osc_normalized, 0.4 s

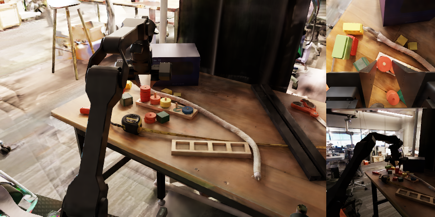R 514 154 71, 38 15 -91, 38 -93 0, 33. Camera -299 -334 519, 77 40 -50, 46 -89 0

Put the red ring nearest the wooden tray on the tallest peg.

[-0.002, -0.003, 0.002, 0.006, 0.000, 0.009, 0.00]
